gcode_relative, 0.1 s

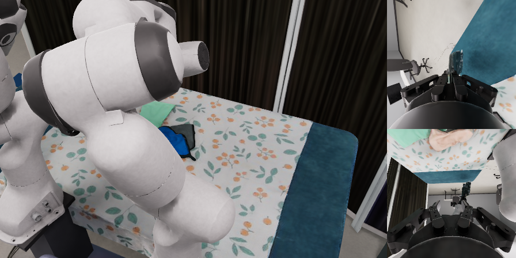R 325 150 325, 0 91 -42, -100 0 1, 59. L 161 626 227, -44 44 -78, 52 -58 -62, 7. Camera -383 -504 938, 65 36 -67, 48 -88 -1

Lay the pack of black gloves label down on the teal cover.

T1 G91 G1 X0.1 Y0.5 Z-0.1 A0.0 B0.0 C0.0 S58.9
T2 G91 G1 X7.8 Y-7.2 Z-11.3 A1.3 B1.2 C0.0 S0.0
